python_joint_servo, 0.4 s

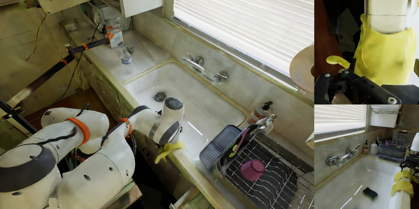R joints -132 59 93 -152 -73 117 105, 332 -199 199, 1 1 -100, 100 3 1, 89. Camera 60 -463 1006, 36 50 -79, 81 -59 0
arm.servo_j([-2.310, 1.033, 1.622, -2.659, -1.275, 2.048, 1.839])
arm.gripper.move(0.089)

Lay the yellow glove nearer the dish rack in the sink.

arm.servo_j([-2.255, 1.019, 1.549, -2.642, -1.320, 2.074, 1.868])
